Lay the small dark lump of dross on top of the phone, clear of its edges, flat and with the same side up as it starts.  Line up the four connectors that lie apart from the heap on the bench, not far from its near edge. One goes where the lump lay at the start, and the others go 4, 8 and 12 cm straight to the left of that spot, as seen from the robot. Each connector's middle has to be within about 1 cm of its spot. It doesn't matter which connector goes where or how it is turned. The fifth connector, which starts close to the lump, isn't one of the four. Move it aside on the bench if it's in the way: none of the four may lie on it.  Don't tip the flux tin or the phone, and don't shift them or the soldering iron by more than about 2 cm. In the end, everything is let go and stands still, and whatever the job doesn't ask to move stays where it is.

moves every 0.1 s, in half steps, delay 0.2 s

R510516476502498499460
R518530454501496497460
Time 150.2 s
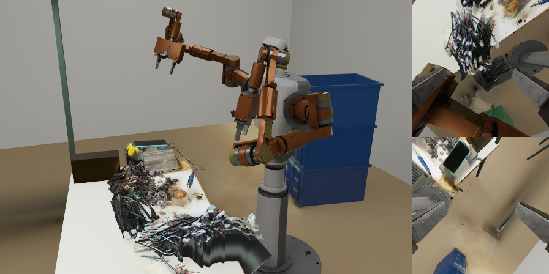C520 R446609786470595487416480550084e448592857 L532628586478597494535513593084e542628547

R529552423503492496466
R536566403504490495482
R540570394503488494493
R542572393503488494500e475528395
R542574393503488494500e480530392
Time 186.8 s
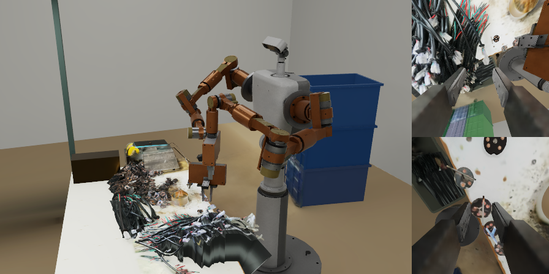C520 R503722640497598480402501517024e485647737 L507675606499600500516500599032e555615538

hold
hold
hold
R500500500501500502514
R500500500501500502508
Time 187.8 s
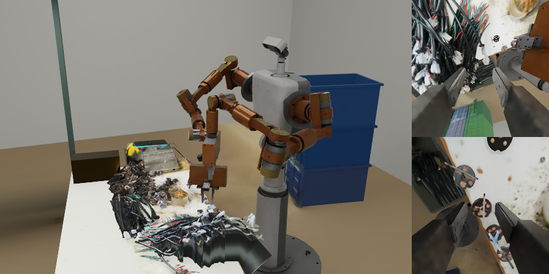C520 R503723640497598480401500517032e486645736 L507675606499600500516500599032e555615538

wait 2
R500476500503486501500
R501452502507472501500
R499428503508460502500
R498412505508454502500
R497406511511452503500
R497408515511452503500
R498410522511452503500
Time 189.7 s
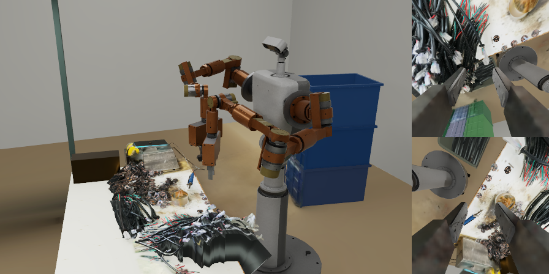C520 R503675652500600501430501429032e484614733 L507675606499600500516500599032e555615538

hold
hold
hold
hold
hold
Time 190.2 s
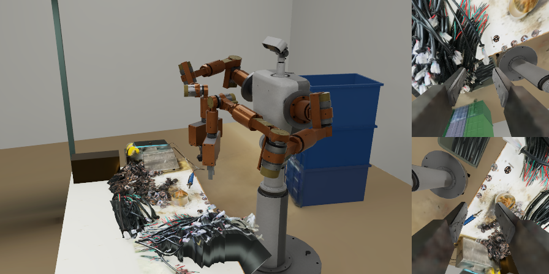C520 R503675652500600501430501429032e484614733 L507675606499600500516500599032e555615538

hold
hold
hold
hold
hold
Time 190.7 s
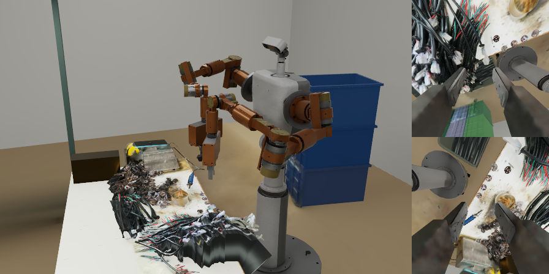C520 R503675652500600501430501429032e484614733 L507675606499600500516500599032e555615538

done
